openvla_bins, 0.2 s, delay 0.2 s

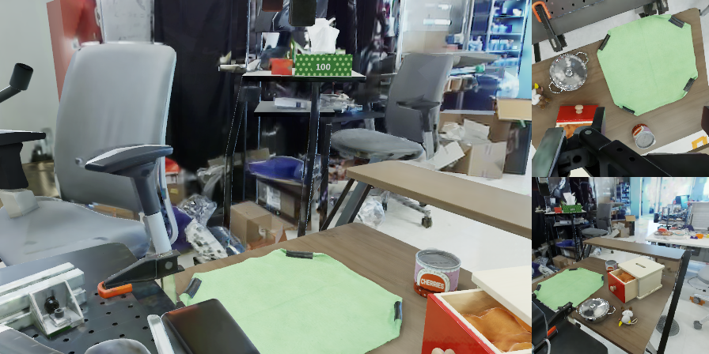R 17 -146 419, -4 89 45, -27 -44 85, 89. Camera 371, 0 -96 -28

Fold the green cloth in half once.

143 152 141 124 121 124 255
